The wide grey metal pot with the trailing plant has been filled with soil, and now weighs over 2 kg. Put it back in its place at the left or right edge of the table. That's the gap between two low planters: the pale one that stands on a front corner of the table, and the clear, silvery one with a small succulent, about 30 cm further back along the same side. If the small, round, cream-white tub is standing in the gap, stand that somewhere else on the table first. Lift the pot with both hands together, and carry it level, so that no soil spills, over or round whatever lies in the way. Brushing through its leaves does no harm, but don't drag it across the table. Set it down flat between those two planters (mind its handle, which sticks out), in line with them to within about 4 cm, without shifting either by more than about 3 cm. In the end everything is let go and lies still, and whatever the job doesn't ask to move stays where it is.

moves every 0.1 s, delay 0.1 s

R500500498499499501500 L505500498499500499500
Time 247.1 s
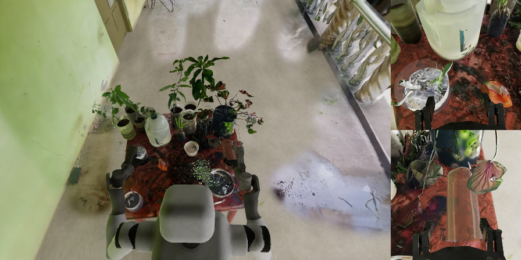C556 R557778387491559580599502510072e577767260 L417781392523559577596500471073e408767267

R500500497498498503500 L511500497
R501499494496497505500 L524498494497499498500
R502499491494495507500 L533497491495498497500
R503497495496497505500e518493503 L526495495497500497500
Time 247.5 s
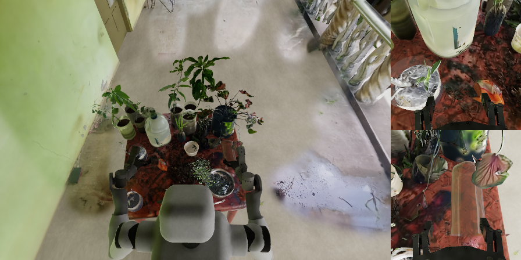C556 R556778384483562577599509514072e578766260 L423781389523562575596497473073e410768267

R505498495496497504500e520491503 L526496495497500497500
R502500492494495505500 L531498491496499497500
R503499491493495507500 L539496490495499496500
R505499496496497504500 L521501491495499500500e463482503
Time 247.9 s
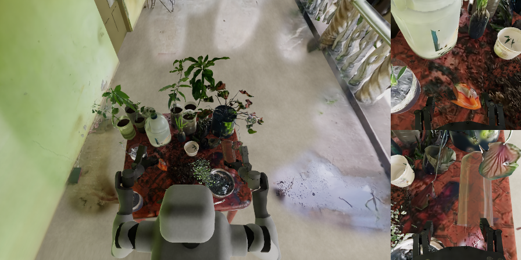C556 R555778381472566569596520520072e586763261 L434779388526563573596490475073e411768269

R507500496497498503500 L527502488494500499500e477488507
R501499492495496506500 L531500488494499498500
R503500490493495507500e531478502 L535497490495499497500
R506501495496497503500e525481501 L523497495
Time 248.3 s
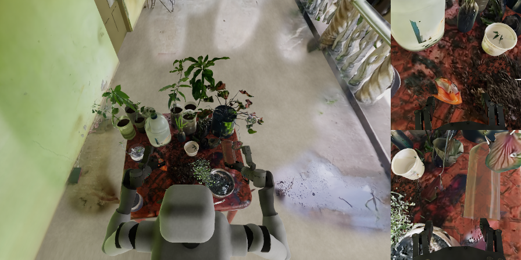C556 R555778377462568562592530524072e594758262 L445780383527569567596484478073e404765271

R505502495496497503500 L523497495498500498500e504502509
R499502490493495507500 L530498492496499497500e510505512
R502501490492495507500e524476503 L537497490495500497500
R504499497496497503500e523476502 L524497494497500498500
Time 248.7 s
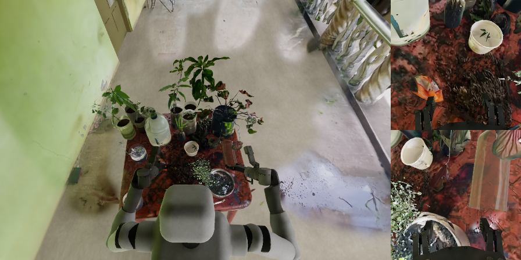C556 R555778374452569554588540527072e602751262 L456780380528572564596480481073e407766275

R504501495496497503500 L524496494498500497500e503500509
R500500491494495507500 L529498489496499496500e499499511
R502501490493494507500e521472504 L534498487495499497500
R502501491493495507500e523468505 L535499485495499497500
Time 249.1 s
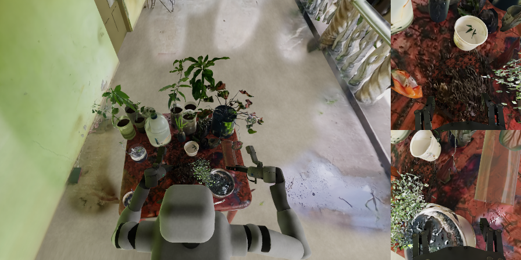C556 R555778371443569545582549529072e610743264 L467779377530574560595474484073e411768280

R504502491493495506500 L536498484496500496500e503499512
R502501491494495506500 L535499482495499496500e479488522
R503500495496497504500e512478506 L520500489497500499500
R502500495496497505500e512475507 L519500489498501499500
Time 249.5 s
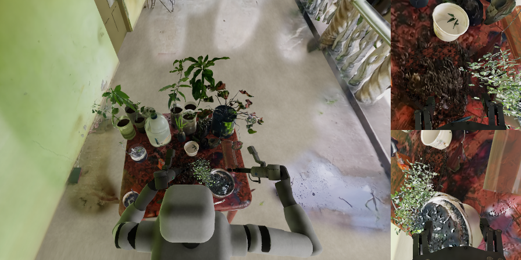C556 R555778367433566534574560530072e616734266 L481779370534576555594467488073e410766286

R502501491494495506500 L527501484496499497500
R502502490493494507500 L531501481496499498500e475470542
R502500496496497504500 L517500489e482476531
R502499496496497504500e506484509 L517500489498501499500
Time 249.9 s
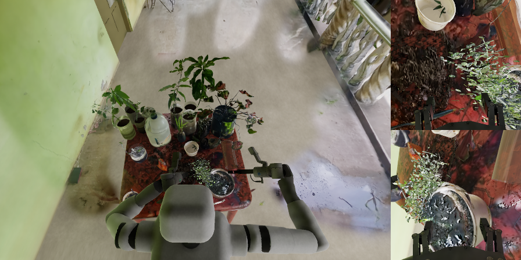C556 R555778363426562524567568530072e619727269 L491780365535578552593463492073e403759298

R500499492494495506500e506483512 L526501484496500497500
R504501491493495506500 L532502481495500497500e502478537
R502500496496497504500 L518501490e499479529
R501499496496497505500 L517500491498500499500
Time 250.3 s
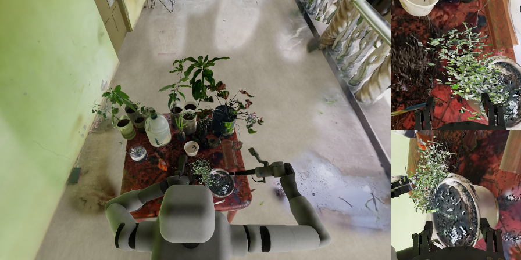C556 R555778359419558514559576528072e620723273 L501780358539579547591459495073e403752309

R499498492494495507500e501494512 L524502486496498498500
R501500493494495507500e501493514 L530502482496499497500e516487527
R503500497497497503500 L518500490498500499500
R501499498497498503500 L515500491498501499500
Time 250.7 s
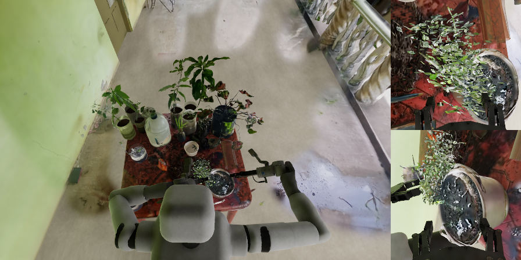C556 R555778356414551504550583525072e620722277 L510781353540580544590456499073e407748317

R500499496496497504500 L515501491498500498500
R500500497497498504500 L515501491498500498500e509491514
R500499498498499503500e501492508 L512501493498499499500e507487516
R500500498498498502500e502490508 L509500497
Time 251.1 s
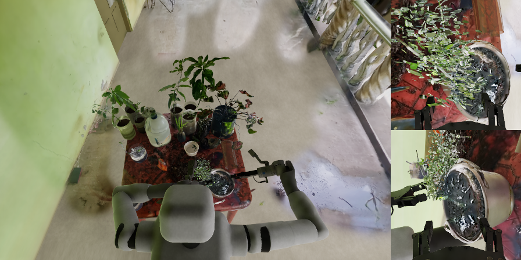C556 R555778354411546499545586523072e620722280 L516781350542581541588453501073e410746321

R502500499 L508500496499500500500
L504500497e501486511
R501499500499499501500 L504500498e499482514
R501499499499499502500 L503500500500500500500
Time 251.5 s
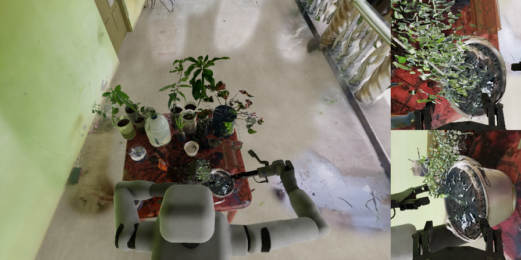C556 R555778353411545496543587522072e620720282 L518781348542581540588453502073e413743325

R500500499499499502500e501493506 L505501497
Re501491507 L506500496e503487510
L504500498e501487510
R501499501 L501499502
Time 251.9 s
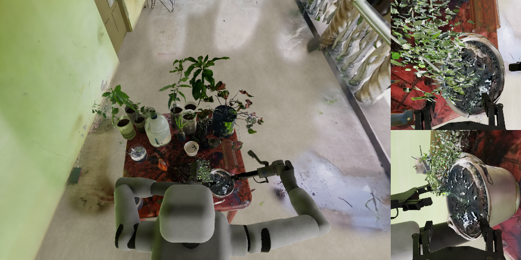C556 R555778352410543494541589521072e620719283 L520782347543581539588453503073e413739328

hold
hold
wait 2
R502501501 L503501501
R504503501 L505503501
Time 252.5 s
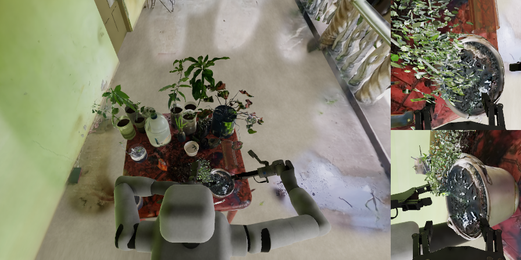C556 R555778353410543495541588522072e620718283 L521782347542581540588453502073e414738330

R505510501 L507509501
R505515501 L508515501e505492507
R501518500 L506520500e503491507
R499519499e497501509 L503517502
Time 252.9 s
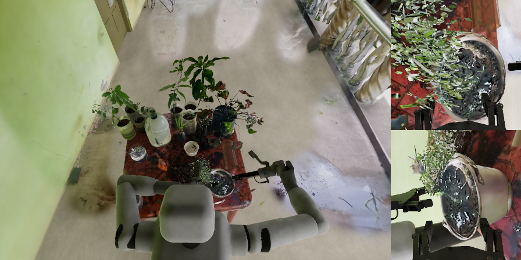C556 R557781353410543495541588522072e619719285 L524786347543581540588452502073e416737331

R498516497e498498508 L501513501
R497510499 L504510500
R495506500 L506508500e505495505
R494506499 L506506499e505493506
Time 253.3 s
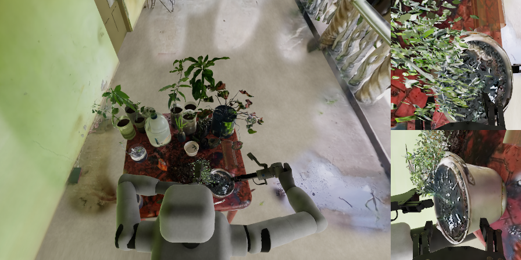C556 R556787353410544495542588522072e619720287 L525791348543581540588453502073e417737332

R494505497 L505502502
R493503497 L506501501
R493501497 L507501501
R494501498e500496504 L508500501
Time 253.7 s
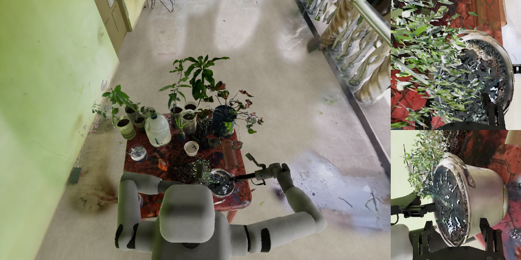C556 R554788353410544495542588522072e619720287 L527792348542582540589454503073e420735333

R494500497e500495504 L508498500e505494504
R494500496 L508497500e503494504
R494500496 L507496500501501497500
R494500496 L507496500500501497500
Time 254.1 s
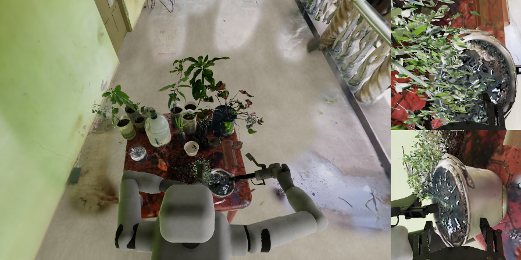C556 R554788353411545496543588522072e619719287 L527793349540583540589455503073e421734334

R494500496 L507496500500501497500
R494500496 L507496500501501497500
R494500496 L507495500501501497500
R494500496 L507495500
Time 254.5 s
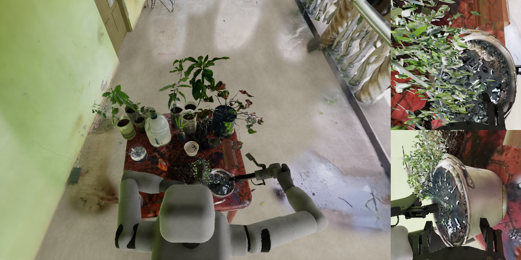C556 R554788353411545496543588522072e619719287 L527793349541582539589455504073e421734334

R494500496 L507495500
R494499496 L508495500
R493498496 L508494499
R491497496 L509492499
R490496495498499502500 L510490499
R488494495499498503500 L512488499
R486492495499498503500 L513486499501501497500
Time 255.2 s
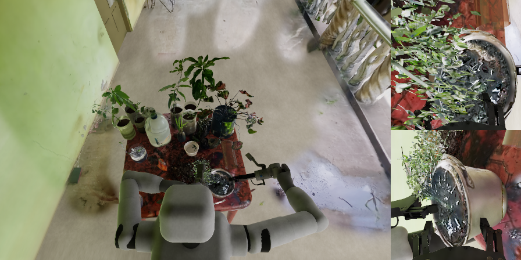C556 R554788353411545497544587521073e619718287 L527793348540583539589455504073e422734335

R486490495499498503500 L514484500501501497500e507492506
R486488495499498503500 L514482502502502496500e506491506
R486484497500498504500 L514479504503502495500
R485480498500498505500e501492502 L514476505503502495500
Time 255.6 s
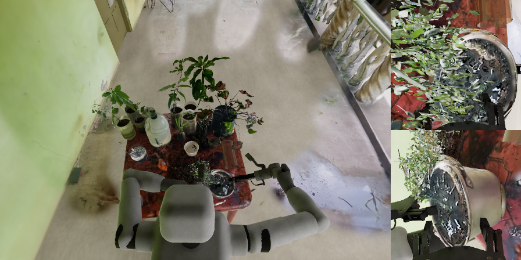C556 R554788352412548496546587520073e620717286 L527793347538584537590457505073e423732336

R485472500500498506500e502489501 L514469506504501495500
R485466500501498506500 L515463506504501494500
R485463499501498506500 L515460505503501494500
R485462499501498505500 L514459504503502494500
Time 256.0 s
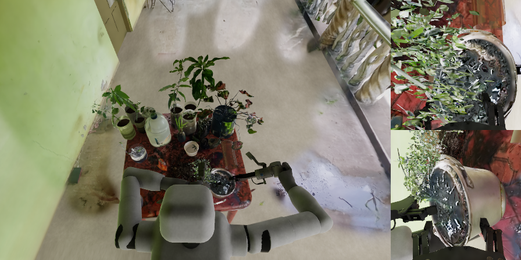C556 R554783352412548496546587520073e621714285 L527787347538585537590457505073e424730337

R485467500501498505500 L515464506504502494500
R485473500501498506500 L515470505504501494500
R485480498500498506500 L514478504503501494500
R485483498500498506500 L514481504503501494500
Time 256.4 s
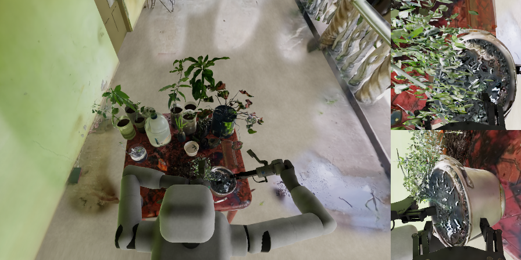C556 R554777353412548496547586520073e622711284 L527781347538585537590457505073e424727338

R485484498501497506500 L514483505503502494500
R484485498501497506500 L514483505504501494500
R484485499501498506500 L513483505504501494500
R484485498500498506500 L513483505504501495500
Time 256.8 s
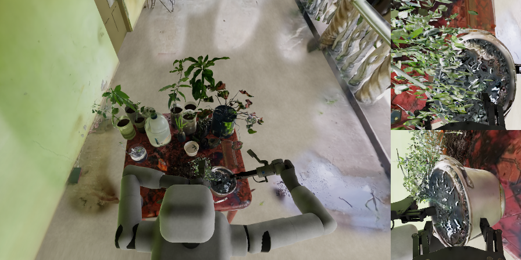C556 R554776353413548496547586520073e622711283 L528780347538585537590457505073e424727338

R484485498500498506500 L513484505503502495500
R484485498500497507500 L513484505503502495500
R484485498500497507500 L513484505503501494500
R485484498500498507500 L513483506504501494500
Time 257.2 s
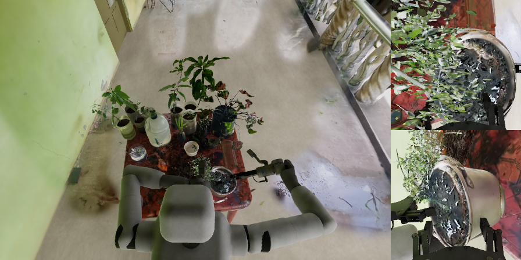C556 R554776353413548496547586520073e622711284 L528780347538585537590458505073e424727338

R485484498501498506500 L513483506504501494500
R485484498501498506500 L513484506504501494500
R484485498500498506500 L513484506503501494500
R484485498500498506500 L513484506503501494500
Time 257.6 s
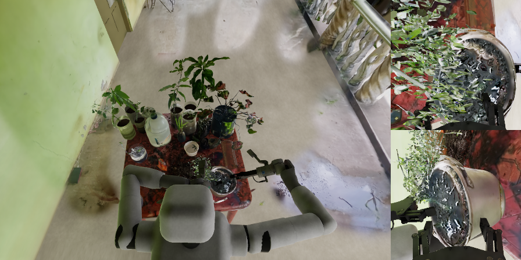C556 R554776353413548496547586520073e622711283 L528780347538585537590457505073e424727338

R484485498500498506500 L513484505503501494500
R481485498500498506500 L510484506503501494500
R477484499500498506500 L506484507503502494500
R468483500501499507500 L497483509503503494500
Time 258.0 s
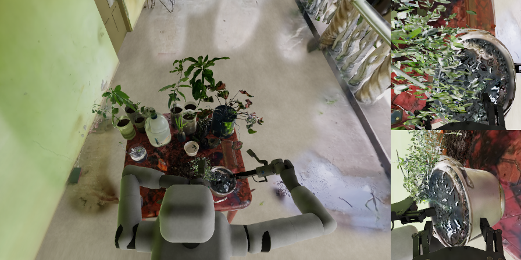C556 R553776353413549497547586520073e622711283 L527780347538585537590457504073e422727338

R460482500501500507500 L490483510503503495500
R452482499500500507500 L483482512503504495500
R448481499500500506500 L480481513503505494500
R456481497500499506500 L488482512504503494500
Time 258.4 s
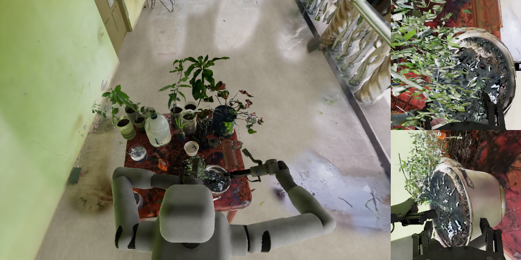C556 R543775355413549501548586518073e621712284 L517779349540585535590457501073e412726335

R456481496500499507500 L489482511504503494500e474501486
R451481497500500507500 L484481512504505494500e468501480
R447480497500500507500 L480482512503504494500
R446480496500500507500 L481482511503504494500
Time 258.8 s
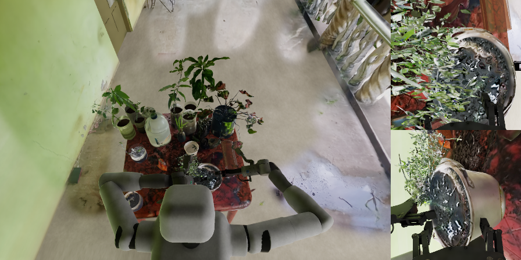C556 R532774357413549506549585516073e621714286 L505779353541585534590457497073e399724327

R444480496500500507500 L480483511503505494500
R446480494500499508500 L482484509503505494500e472497474
R446480494500499508500 L482484508503506494500e475499472
R445480494500499507500 L481484508502506494500
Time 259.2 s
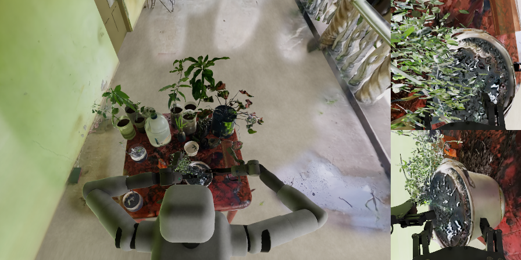C556 R518774360414549511550585513073e619717289 L491778356543584532590457493073e386721316

R446480493500499507500 L484485507502505494500
R446479493500499507500 L484485507502505494500
R444478493500499507500 L482486507502506494500
R448478492501498508500 L486486505502506494500e487495478
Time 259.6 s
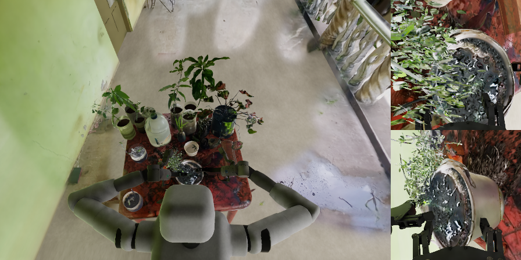C556 R504774362415550516551585510073e615721295 L477778360545584530589457488073e377717305

R448477492501498508500 L487486505501506494500e490496479
R446478492500499507500 L485487504501506494500
R446478491500499507500 L486488503501505494500
R446477491501499507500e478525515 L487487503500506494500
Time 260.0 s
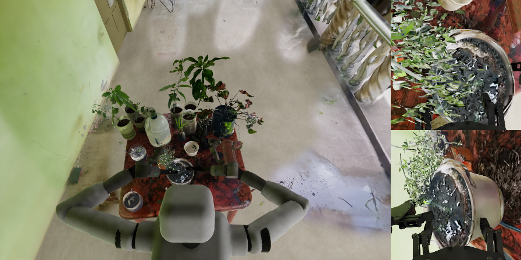C556 R491774364415549520551585508073e610726301 L464777363546584529589457483073e372713295

R445477491501499507500e474529514 L486487503500507494500
R447476491501499508500 L487487503501506494500
R447476491501499508500 L488487502501506493500
R500500500500500500500 L500500500500500500500
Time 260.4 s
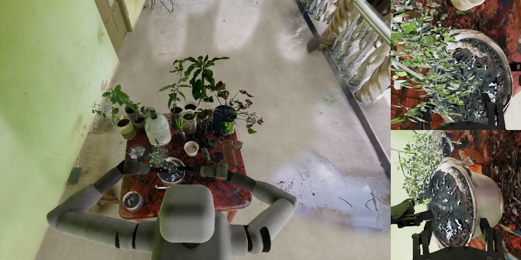C556 R479775365417551525553584505073e603733306 L452777365549583526587456477073e370709289

R500500500500500500500 L500500500500500500500
R493495499 L502499496500503498500
R495495496 L495500500
R502500500 L498500500
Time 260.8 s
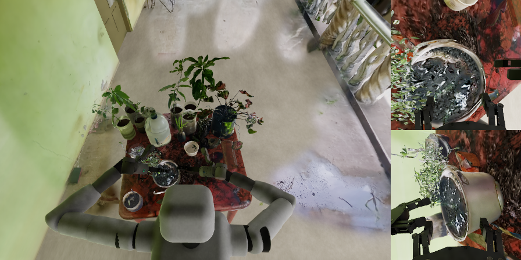C556 R479776365418551526554584505072e602734306 L452776365551582525586454476073e369709288

hold
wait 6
R499501499500498500500 L496502499500499499500
R497501499501496499500 L493504499500497498500
R495503501502491498500 L484507497501493495500
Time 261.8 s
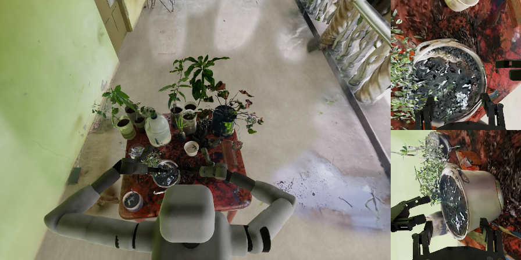C556 R479776365417551524554584506072e602734307 L451776365552582526585453477073e369707286

R491502500502487497500 L479510495502490492500
R491503502503487496500e485504514 L473515493502488493500
R491502501503486497500e483506513 L475516492501489493500
R493506502502490498500 L482520493500492494500
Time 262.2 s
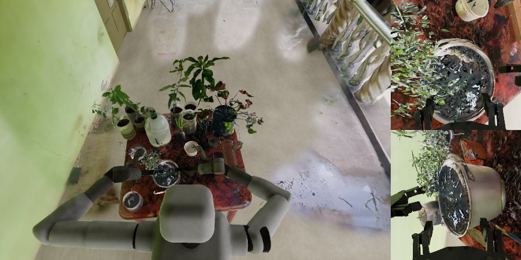C556 R476777364416554510555581519072e598734311 L443779364556574537582445487073e367702277

R495509503502494498500 L489524496500494496500
R497505502501497499500 L495517497500497498500
R498506501 L501515498
R499507502 L504514501
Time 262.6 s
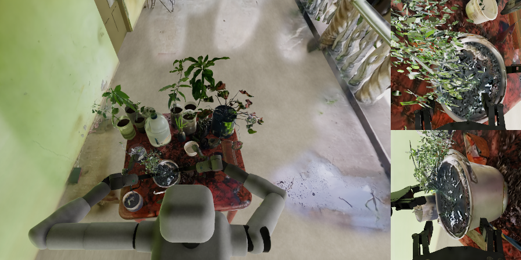C556 R474780364417555505554580524072e594736314 L439786363556571542580441492073e367700274

R498508500 L506515500
R499507499 L503511500
R497506499 L505507500
R496506499 L506505501
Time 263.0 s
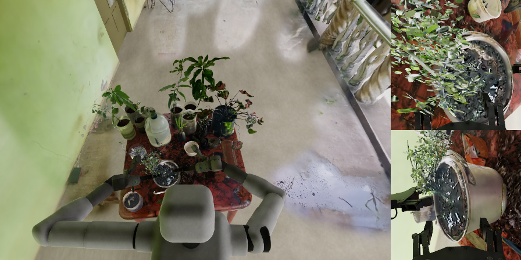C556 R473781365417555505555580525072e593736314 L441790363556571542580441492073e367702277

R495505498 L507504500
R495504499 L507503499
R495504499 L508501499
R497504499 L507500499
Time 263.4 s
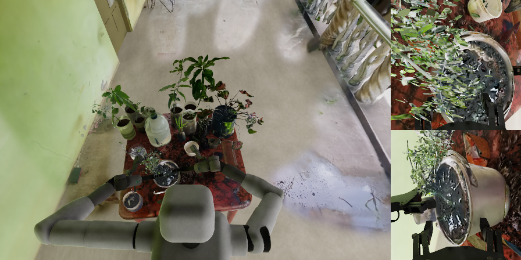C556 R471782364417555505554580524072e592737315 L443791364556571542581441492073e368703278

R497503498 L506500500
R497503498e496506499 L506499500
R497503497e496506499 L506498500
R497502497 L506498500
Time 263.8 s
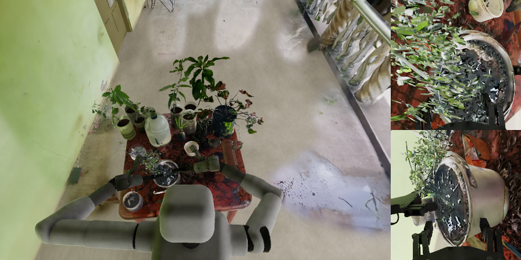C556 R471783365417555506555580525072e591738315 L443792364555572542581442493073e368704279

R498502496 L506498500
R498502496 L506498499
R498502496 L506498499
R498502496 L506498499
R498502496 L506498500
R498502496 L506498500
R497501496 L507497499
R496501495 L508496499
R495499494 L511494498
R493497492 L514493498
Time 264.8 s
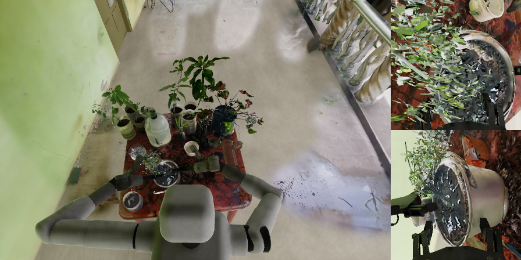C556 R471783365417556506555580524072e591738314 L444792364555572542582442493073e368704279

R492495491 L517491498
R491493490 L519489498501501497500
R490491489499497502500 L521486498501502496500
R488489489499497502500 L523484498501503496500
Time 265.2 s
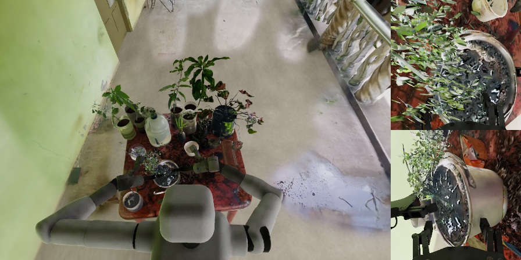C556 R471783365418557507557579524073e591738314 L444792363552574542583444495073e368704279

R488486490499497503500 L524482499501503495500
R487484491500497503500 L524480501502503495500
R487480491500497505500e496504500 L523477502502503495500
R486477491499497506500e496505499 L523474503502503496500
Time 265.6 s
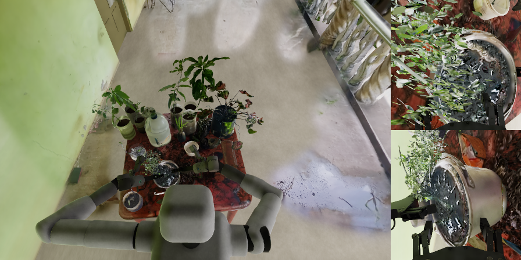C556 R471783364419559507559578523073e591738314 L444791362551576541584446497073e368704279

R486474491498497509500 L522471503502503498500
R486472491498497510500 L521470503501504499500
R487471491497497511500 L521470503501504499500
R487472492497497512500 L521471503501503500500
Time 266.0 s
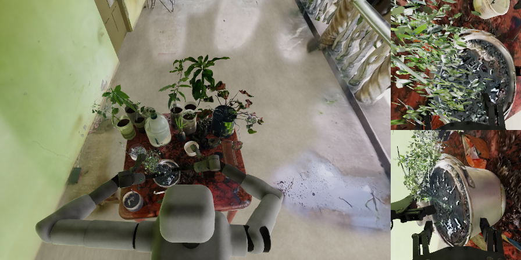C556 R471780365417556506556580521073e591739313 L445786362547580538587450498073e368704279

R487472492497497512500 L520473503501503500500
R487472492497497512500 L520474502501503499500
R487474492498497510500e496508496 L520477502501503498500
R487476491499497509500e495509497 L520480502502503497500
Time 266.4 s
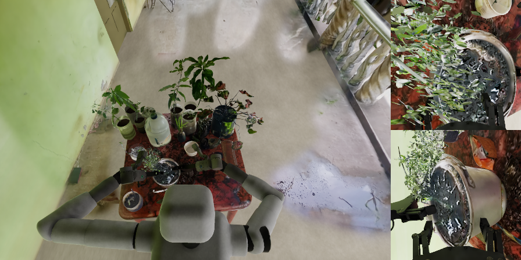C556 R472776365413550504550585518073e592740312 L445781363541584536590456500073e368704281

R486479491500497508500 L520484502502503496500
R486481491500496507500 L519486501502503495500
R486481491500496506500 L519487501502503495500
R486480491500497506500 L519487501502503495500
